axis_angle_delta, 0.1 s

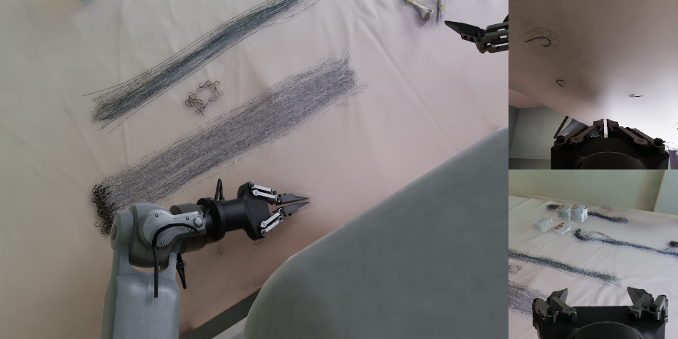R 299 -454 226, 76 29 -58, 37 -93 1, 89. L 186 -124 22, -26 -84 -49, 95 -30 1, 7. Camera 116 17 1091, 15 -9 -98, -52 -85 0

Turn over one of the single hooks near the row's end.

left position: -0.1 0.0 -0.7; rotation: -0.13 0.96 0.25 0.3; gripper: 0.5
